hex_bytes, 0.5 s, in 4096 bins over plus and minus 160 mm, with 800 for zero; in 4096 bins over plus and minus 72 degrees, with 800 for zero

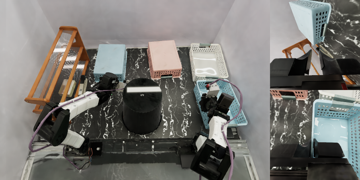R 369 867 427, -9 58 81, 99 -1 11, 6. L -201 807 550, -2 59 81, 0 81 -59, 25. Camera 940, -2 86 51, 100 2 0

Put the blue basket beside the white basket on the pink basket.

BDE71745F77F836894FFF800800800800800800B4E
